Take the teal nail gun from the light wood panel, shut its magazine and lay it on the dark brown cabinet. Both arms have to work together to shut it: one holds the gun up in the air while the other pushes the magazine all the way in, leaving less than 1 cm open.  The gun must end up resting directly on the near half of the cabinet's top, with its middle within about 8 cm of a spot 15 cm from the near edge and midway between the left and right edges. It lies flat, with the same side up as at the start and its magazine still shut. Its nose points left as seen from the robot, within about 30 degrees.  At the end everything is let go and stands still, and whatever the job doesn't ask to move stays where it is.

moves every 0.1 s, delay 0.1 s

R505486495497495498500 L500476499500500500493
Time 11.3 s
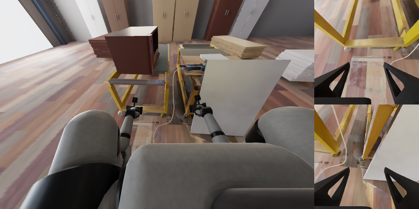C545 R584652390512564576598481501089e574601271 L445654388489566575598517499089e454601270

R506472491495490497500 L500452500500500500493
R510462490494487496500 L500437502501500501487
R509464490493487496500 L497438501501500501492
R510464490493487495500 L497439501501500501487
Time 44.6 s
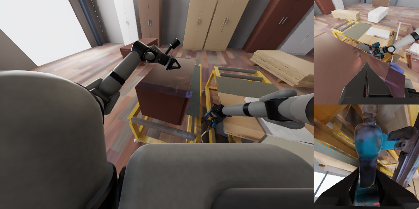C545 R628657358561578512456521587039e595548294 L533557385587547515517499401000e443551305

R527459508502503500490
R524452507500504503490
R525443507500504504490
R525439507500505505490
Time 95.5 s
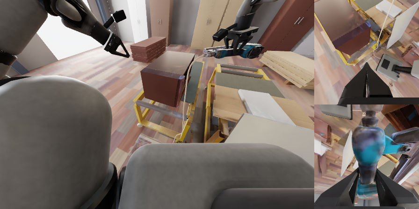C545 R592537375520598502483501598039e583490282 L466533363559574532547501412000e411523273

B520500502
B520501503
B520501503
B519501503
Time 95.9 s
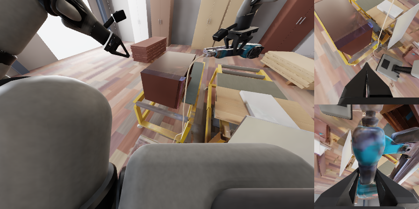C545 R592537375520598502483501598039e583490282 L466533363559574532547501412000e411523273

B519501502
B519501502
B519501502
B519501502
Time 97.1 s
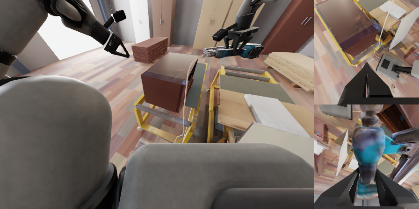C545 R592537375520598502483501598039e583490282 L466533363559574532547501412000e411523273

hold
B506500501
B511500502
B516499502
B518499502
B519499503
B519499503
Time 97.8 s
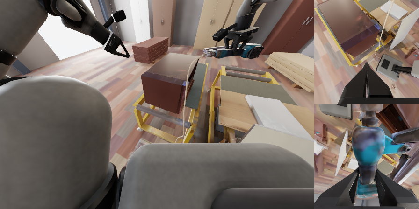C545 R592537375520598502483501598039e583490282 L466533363559574532547501412000e411523273

B519499503
B519499503
B519499503
B519499503
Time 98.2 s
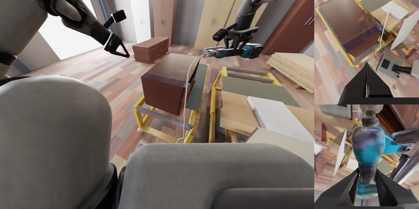C545 R592537375520598502483501598039e583490282 L466533363559574532547501412000e411523273

B519499503
B519499503
B519499503
B519499503
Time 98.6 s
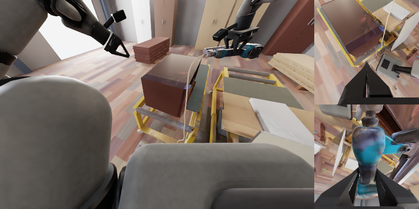C545 R592537375520598502483501598039e583490282 L466533363559574532547501412000e411523273

B519499502
B519499502
B518499503
B518499503
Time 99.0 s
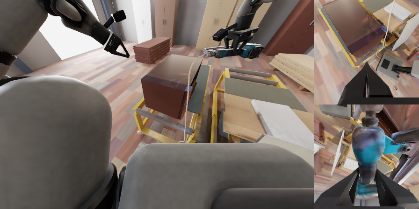C545 R592537375520598502483501598039e583490282 L466533363559574532547501412000e411523273

B514500502
B509500501
hold
hold
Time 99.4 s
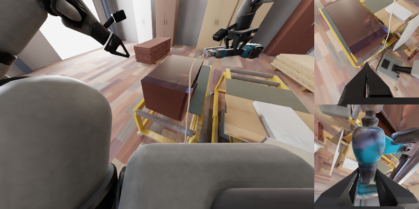C545 R592537375520598502483501598039e583490282 L466533363559574532547501412000e411523273

hold
hold
R487503500501492500490
R475508501501484500490
R465510502500479500490
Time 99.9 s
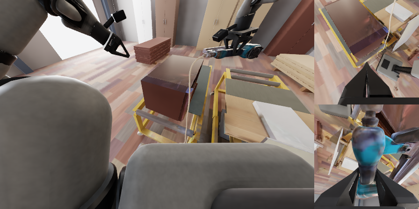C545 R590538375520598504477501597039e583490282 L466533363559574532547501412000e411523273

R462510503500479500490
R462511506501480500490
R462514508501480500490
R465517511500484501490e487502512
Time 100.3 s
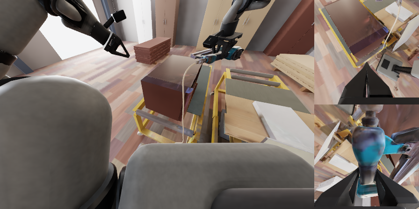C545 R577542376519598510451500587039e582490282 L466533363559574532547501412000e411523273

R465519512499488501490e484504516
R471516512500492501490
R468514514501491501490
R471516516500492501490
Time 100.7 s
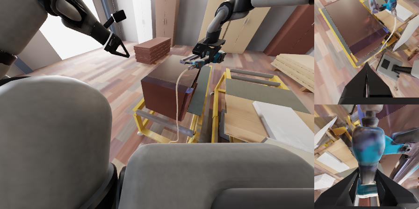C545 R564548380517598513437501578039e578492287 L466533363559574532547501412000e411523273

R471520517500492501490
R479516511500495501490
R478515511499495501490
R476514515500494501490
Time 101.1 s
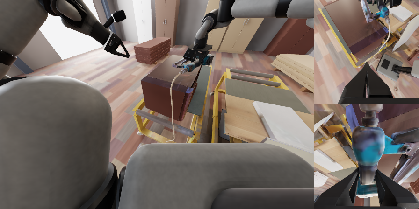C545 R554555386516598514430501571039e572496294 L466533363559574532547501412000e411523273

R471519517500493501490
R476517509499494502490
R476518509499493502490
R474519513500492501490
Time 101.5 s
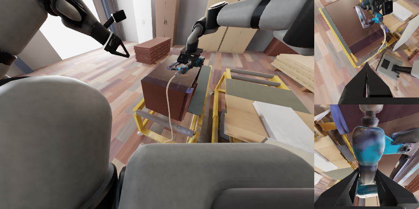C545 R546560391514598516423501564039e566501300 L466533363559574532547501412000e411523273

R476519514500493501490
R481525507498495501490
R486525503499498502490
R492523502
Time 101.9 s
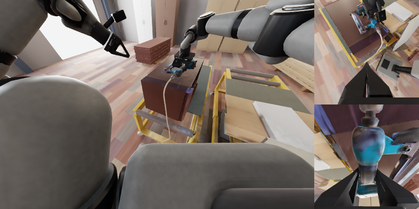C545 R539568395512598517419500559039e561506304 L466533363559574532547501412000e411523273

R496518501
R494515501
R493510500
R493509500
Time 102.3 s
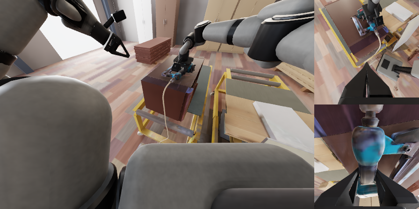C545 R540572396513598517420500560039e561508305 L466533363559574532547501412000e411523273

R494509500
R495511499
R498512499
R498511499
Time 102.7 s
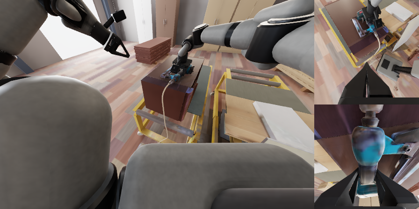C545 R539575396513598517420500560039e560509306 L466533363559574532547501412000e411523273

R496508499
R496505499
R497505499
R496505499
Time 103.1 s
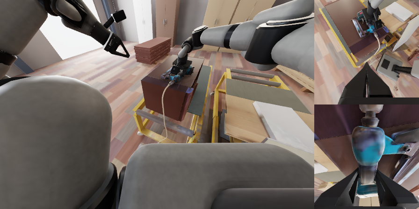C545 R539576396513598517420500560039e561510306 L466533363559574532547501412000e411523273

R496505499
R496505499
R497504499
R497504498
R497504498
R498504499
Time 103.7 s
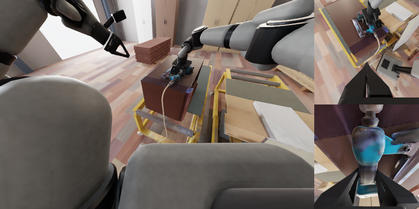C545 R539576396512598517420499560039e561510306 L466533363559574532547501412000e411523273

R499503499
R500502499
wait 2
R500501499499500500525
R500501499499500500525
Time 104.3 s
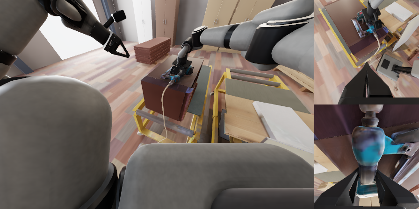C545 R539576396512598518420499560039e561510306 L466533363559574532547501412000e411523273

R501501500499500499522
R503501499499500498505
R502501498
R502500498
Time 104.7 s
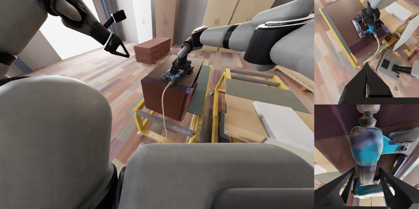C545 R538577397511598518420498560061e560510306 L466533363559574532547501412000e411523273

hold
R499480495
R498460491
R497445492
R499442493
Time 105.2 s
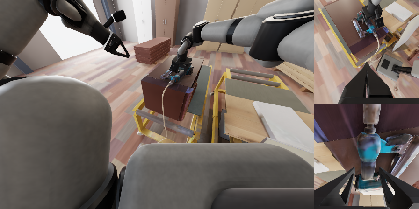C545 R537569394512598516420501560062e561507304 L466533363559574532547501412000e411523273

R499466495
R499487498
hold
hold
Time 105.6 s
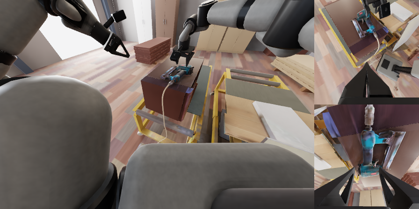C545 R537557393512598518420499560062e561501301 L466533363559574532547501412000e411523273

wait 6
B497502495
B493502489
B490503484
B487504483
B486503481
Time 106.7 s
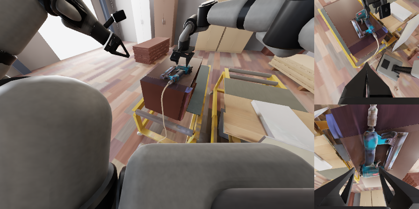C545 R537557393512598517420499560062e561501301 L466533363559574532547501412000e411523273

B485503481
B485503481
B485503481
B485502482
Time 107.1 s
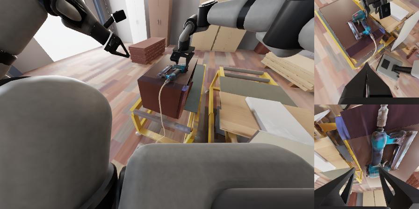C545 R537557393512598517420499560062e561501301 L466533363559574532547501412000e411523273

B485502482
B485502482
B484502481
B484502481
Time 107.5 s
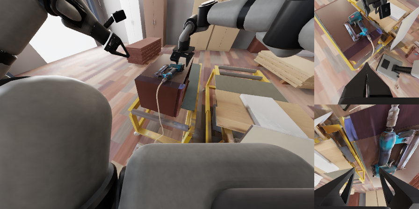C545 R537557393512598517420499560062e561501301 L466533363559574532547501412000e411523273

B484502481
B485502481
B485502481
B485503481
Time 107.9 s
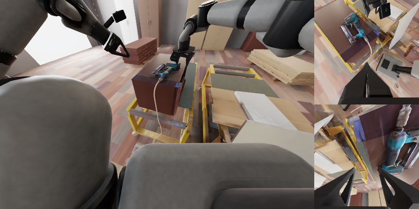C545 R537557393512598517420499560062e561501301 L466533363559574532547501412000e411523273

B489502487
B493501493
hold
hold
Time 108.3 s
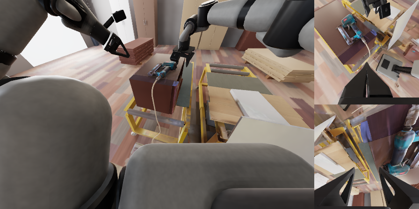C545 R537557393512598517420499560062e561501301 L466533363559574532547501412000e411523273

hold
hold
hold
hold
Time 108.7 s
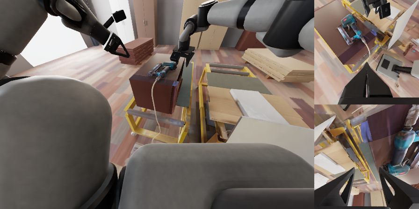C545 R537557393512598517420499560062e561501301 L466533363559574532547501412000e411523273

hold
hold
hold
hold
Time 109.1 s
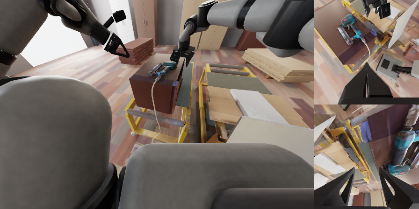C545 R537557393512598517420499560062e561501301 L466533363559574532547501412000e411523273

hold
hold
hold
hold
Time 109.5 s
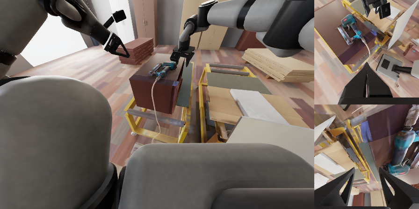C545 R537557393512598517420499560062e561501301 L466533363559574532547501412000e411523273

done
